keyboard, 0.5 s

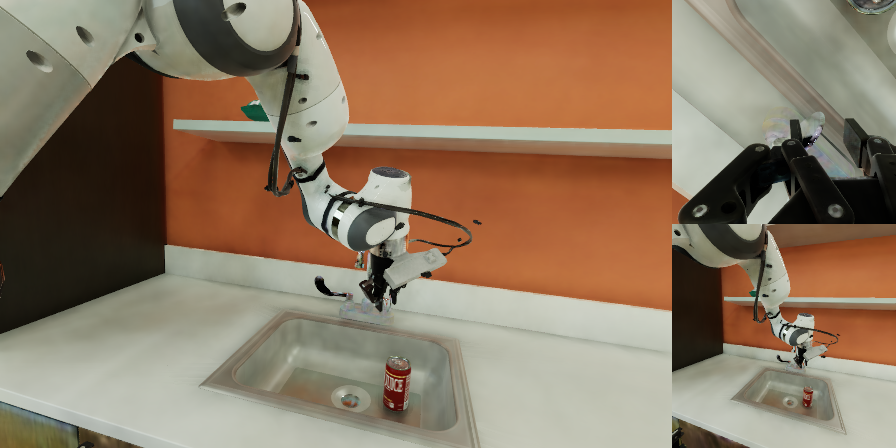R 139 310 758, 11 91 39, -84 30 -45, 39. Camera 516, 1 16 99, 100 -5 0

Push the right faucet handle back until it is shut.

> d54 w10 x1
